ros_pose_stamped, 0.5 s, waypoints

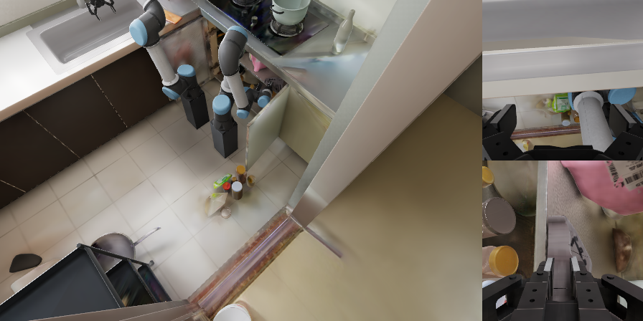R 426 -209 33, 74 52 -43, 50 0 87, 14. L -247 527 496, 5 -46 -89, 100 -4 8, 85. Camera -623 -1073 1486, 30 33 -89, 75 -66 0
right_pose: {position: {x: 0.4255, y: -0.2085, z: 0.0327}, orientation: {x: 0.496, y: 0.684, z: 0.506, w: 0.175}}
right_gripper: {position: 0.0141}
left_pose: {position: {x: -0.2467, y: 0.5269, z: 0.4959}, orientation: {x: 0.706, y: 0.668, z: -0.142, w: 0.188}}
left_gripper: {position: 0.0850}

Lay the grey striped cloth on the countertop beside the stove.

right_pose: {position: {x: 0.4218, y: -0.2097, z: 0.0483}, orientation: {x: 0.496, y: 0.684, z: 0.506, w: 0.175}}
right_gripper: {position: 0.0001}
left_pose: {position: {x: -0.2466, y: 0.5269, z: 0.4962}, orientation: {x: 0.706, y: 0.668, z: -0.142, w: 0.188}}
